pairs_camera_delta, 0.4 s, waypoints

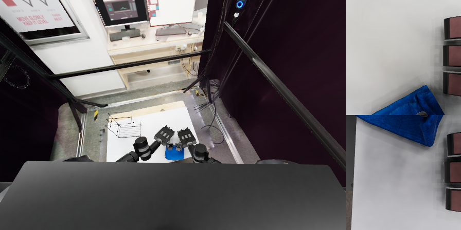R 77 257 1005, -75 28 60, 54 -28 80, 51, tips -25 92 160, -24 141 168, -30 163 144, -30 185 120. L -43 247 1010, 74 48 46, 29 39 -88, 51, tips -24 -98 158, -25 -146 161, -30 -170 138, -32 -190 112. Base. Camera 1028, -1 -51 -86

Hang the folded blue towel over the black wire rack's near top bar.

R: position x=+0 y=+1 z=-1 rotation rx=+0.1 ry=+0.0 rz=-0.1 grip=-1 thumb thumb_x=-1 thumb_y=+0 thumb_z=+0 index index_x=+0 index_y=+0 index_z=+0 middle middle_x=-1 middle_y=+0 middle_z=+0 ring ring_x=+0 ring_y=+0 ring_z=+0 | L: position x=+0 y=+1 z=+0 rotation rx=-0.1 ry=+0.0 rz=+0.0 grip=-1 thumb thumb_x=-1 thumb_y=+0 thumb_z=+0 index index_x=+1 index_y=+1 index_z=-1 middle middle_x=+0 middle_y=+0 middle_z=+0 ring ring_x=+0 ring_y=+0 ring_z=+0
